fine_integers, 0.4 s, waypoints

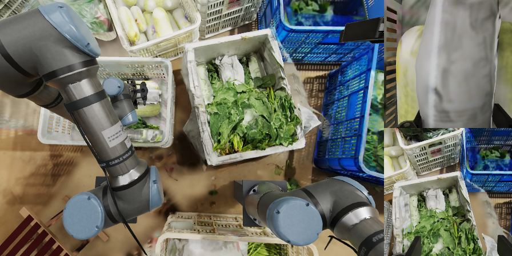R 382 -324 792, 47 2 -88, 2 -100 -1, 87. L 475 301 121, 19 0 -98, -98 -9 -19, 79. Camera 150 -14 1129, 16 2 -99, 2 -100 -1
38162,-32390,79180,-30320,-207,-7626,8743,47519,30108,12076,-22129,20319,-2161,7853

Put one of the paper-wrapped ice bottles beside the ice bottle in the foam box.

38163,-32389,79186,-30319,-207,-7628,8746,46430,30135,17662,-22123,20299,-2184,5021
